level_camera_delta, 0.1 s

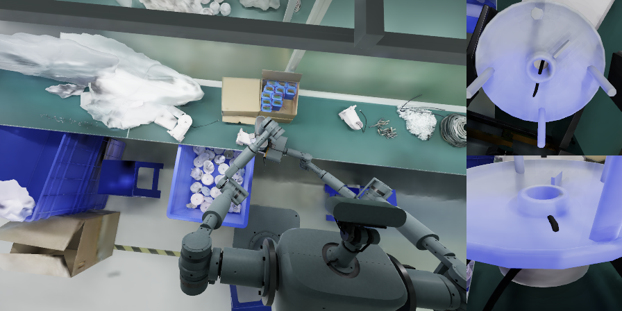R 132 1123 274, -91 24 34, 35 0 94, 88. L 139 1073 275, 0 100 0, -6 0 100, 88. Camera 1560, 0 99 17, 100 0 0

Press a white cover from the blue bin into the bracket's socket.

R503500500500500500499 L501497501500500500500
